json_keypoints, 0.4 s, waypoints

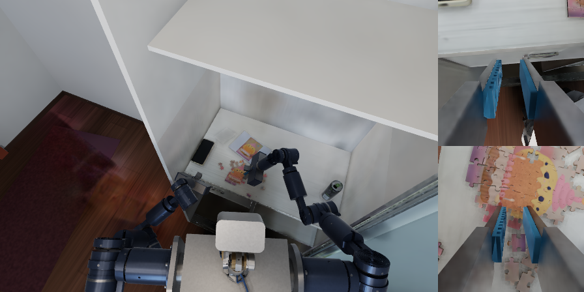R 509 -64 34, 8 40 -91, 98 -18 0, 16. L 445 169 70, 43 -21 -88, -43 -90 1, 17. Camera -83 37 1326, 51 3 -86, 5 -100 -1
{"right": {"points": [499.5, -112.5, 143.5, 491.3, -61.0, 33.9, 526.8, -67.6, 34.1]}, "left": {"points": [393.2, 194.7, 175.2, 436.9, 152.8, 70.0, 452.7, 186.0, 69.8]}}

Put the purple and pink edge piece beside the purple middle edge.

{"right": {"points": [502.0, -124.4, 133.2, 492.5, -74.0, 23.3, 527.8, -79.6, 23.4]}, "left": {"points": [393.3, 194.6, 175.5, 437.3, 153.3, 70.2, 452.6, 185.4, 70.0]}}
